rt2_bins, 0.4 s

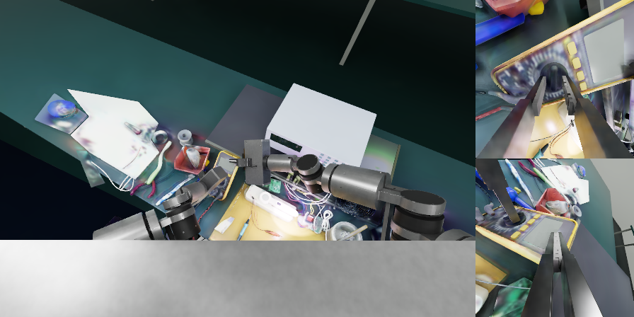R 461 17 138, 34 73 -59, 84 4 54, 0. L 407 72 84, 52 -29 -80, 46 -70 55, 20. Base. Camera 83 2 869, 47 0 -88, 0 -100 0

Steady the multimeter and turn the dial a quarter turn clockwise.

0 128 128 128 128 128 128 255 129 127 126 128 128 128 192 128 128 128
